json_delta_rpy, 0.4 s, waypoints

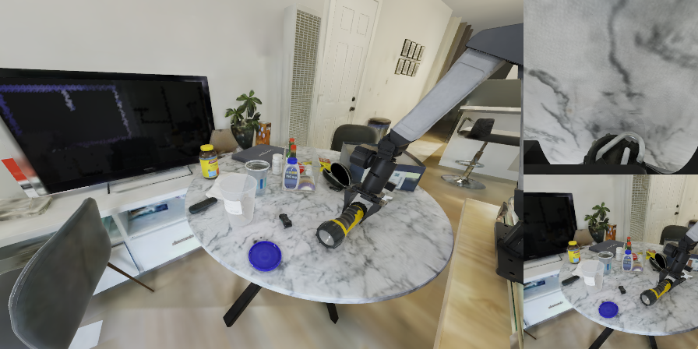R 299 54 29, 11 25 -96, -99 1 -11, 52. Camera 161 548 394, 69 -57 -46, -64 -77 0

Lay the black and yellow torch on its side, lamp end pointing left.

{"arm": {"position": {"x": -12.6, "y": -0.3, "z": -13.5}, "rotation": {"roll": -1.0, "pitch": 7.8, "yaw": 0.8}, "grip": 0.24}}
